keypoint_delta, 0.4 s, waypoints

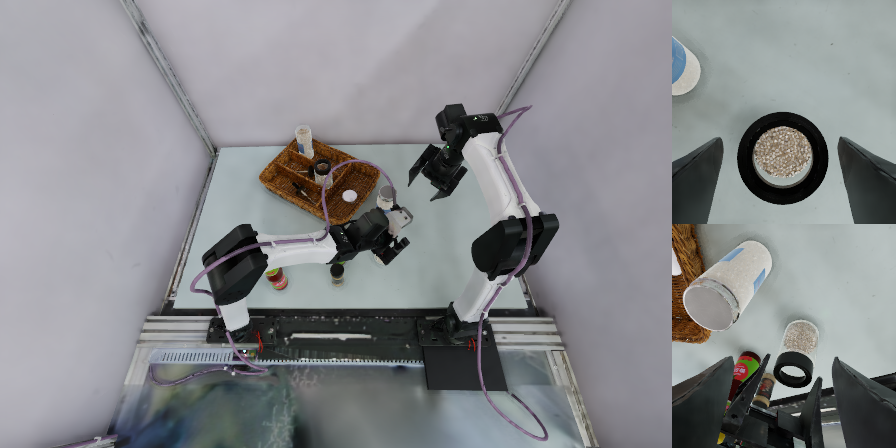R 238 625 475, -6 97 25, 79 20 -58, 70. L 145 739 367, 70 57 43, 52 0 -85, 83. Camera 848, -2 87 50, 100 2 0

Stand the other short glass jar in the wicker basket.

R500500500504501497496499503 L502507500473502540527502454
